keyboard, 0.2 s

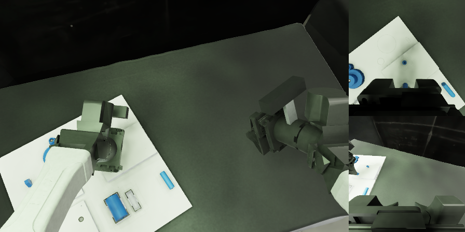R 195 620 258, -47 64 61, 80 0 60, 48. L -161 713 197, 3 95 31, 99 0 -11, 13. Camera 754, 0 90 43, 100 0 0

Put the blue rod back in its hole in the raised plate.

R> x1 L> r4 z15
